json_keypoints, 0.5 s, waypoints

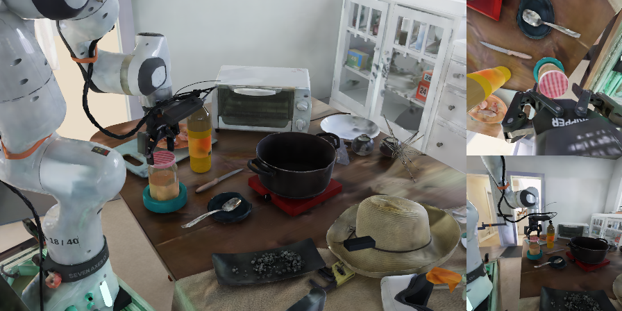R 348 161 151, -1 -2 -100, -98 -22 1, 89. Camera -273 -697 763, 63 59 -50, 68 -73 0
{"arm": {"points": [348.5, 162.4, 271.3, 400.7, 172.5, 150.9, 294.7, 148.7, 151.9]}}

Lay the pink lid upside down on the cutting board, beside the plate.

{"arm": {"points": [327.7, 221.2, 288.2, 396.5, 191.6, 179.9, 294.2, 155.2, 179.2]}}
